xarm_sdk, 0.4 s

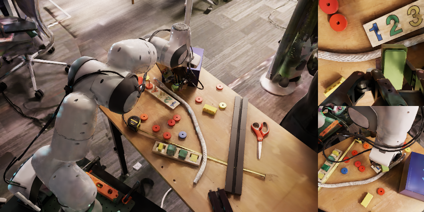R 676 5 106, 0 -2 -100, 52 85 -1, 32. Camera -150 -483 1135, 51 37 -78, 59 -81 0
arm.set_servo_cartesian([675.7, 4.6, 105.8, -179.3, 0.6, 148.4])
arm.set_gripper_position(333)

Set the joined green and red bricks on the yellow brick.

arm.set_servo_cartesian([707.9, -119.8, 97.3, -179.8, 0.0, 108.9])
arm.set_gripper_position(0)
